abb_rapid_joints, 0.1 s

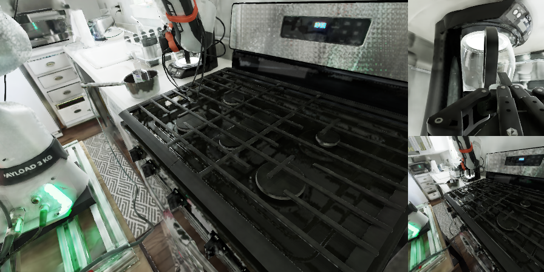R joints -50 46 62 -116 -134 190 71, 584 258 189, 48 66 -58, -82 57 -4, 0. Camera 114 -512 377, 44 67 -60, 78 -62 -13
MoveAbsJ [-50.5,46.0,61.6,-115.9,-134.4,190.5,70.8], vmax, fine, tool0;
g_MoveTo 0.0;

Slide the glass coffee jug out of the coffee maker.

MoveAbsJ [-50.9,46.2,62.5,-115.2,-132.6,191.1,72.0], vmax, fine, tool0;
